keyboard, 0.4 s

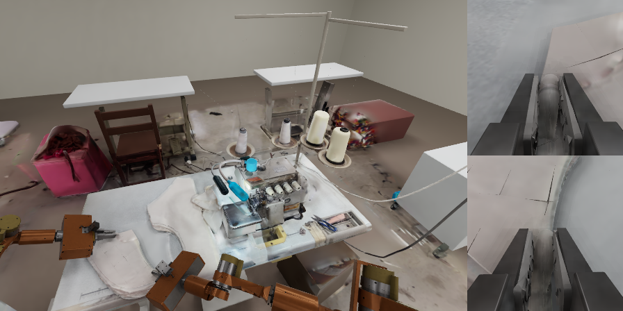R -248 721 364, -75 49 44, 50 0 87, 8. L -458 721 505, 74 53 42, 49 0 -87, 8. Base. Camera 743, 0 58 81, 100 0 0

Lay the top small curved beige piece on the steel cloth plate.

R> r6 x8 L> r6 s1 x8
